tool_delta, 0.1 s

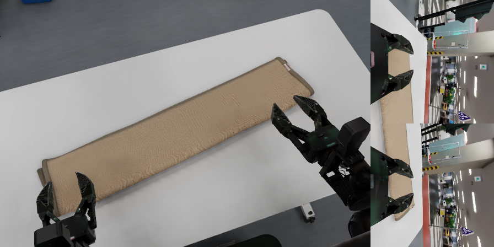R 246 703 401, -41 19 89, 91 7 40, 55. L -279 732 214, -34 24 91, 93 -3 36, 57. Camera 858, 0 90 44, 100 0 0

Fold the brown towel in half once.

R501552524500485496484 L493481497502486501481
